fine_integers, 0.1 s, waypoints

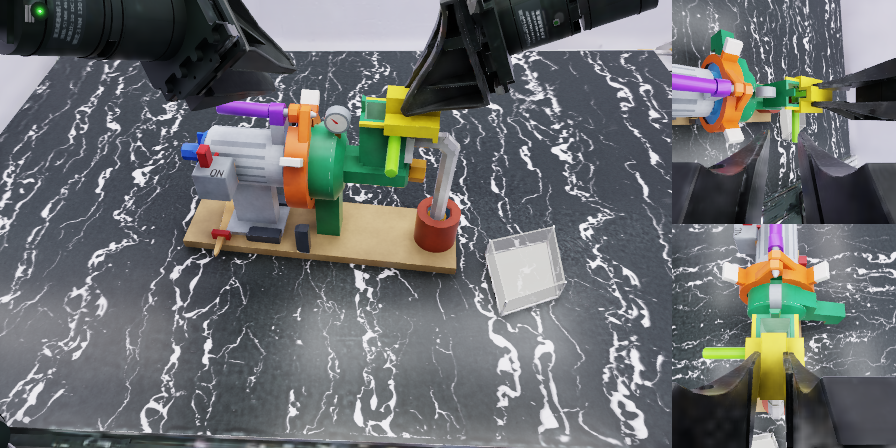R 305 -50 217, 9 90 -43, 100 -9 1, 20. L 268 76 264, 74 -50 -45, -6 -72 69, 25. Camera -104 -8 483, 67 5 -74, 6 -100 -2
30534,-5006,21737,-16114,-14804,-10214,1973,26764,7609,26360,21778,3245,10015,2472

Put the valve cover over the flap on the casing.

30605,-3883,21727,-15912,-14835,-10223,0,26746,7594,26377,21825,3321,10064,2448
